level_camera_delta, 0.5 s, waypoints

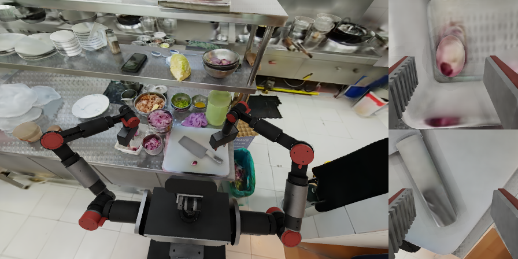R 174 794 495, -2 99 10, 89 -3 46, 51. L -361 820 536, -20 98 5, 27 1 96, 45. Camera 920, 3 79 62, 100 -3 0

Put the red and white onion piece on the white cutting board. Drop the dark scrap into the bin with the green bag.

R357560440488492497499 L500505501500500500499
